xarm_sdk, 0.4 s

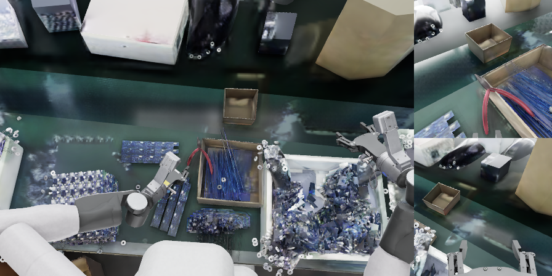R 469 -422 292, 76 31 -58, 40 -92 3, 70. L 416 76 65, 67 -43 -60, -57 -82 -5, 27. Camera 73 -17 1247, 36 1 -93, 3 -100 0
right.set_servo_cartesian([468.7, -422.5, 292.3, 176.6, -54.5, 26.3])
right.set_gripper_position(850)
left.set_servo_cartesian([415.8, 75.9, 64.6, -175.5, -52.8, -38.2])
left.set_gripper_position(326)

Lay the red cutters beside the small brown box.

left.set_servo_cartesian([444.5, 59.3, 43.8, -179.1, -51.0, -36.1])
left.set_gripper_position(257)
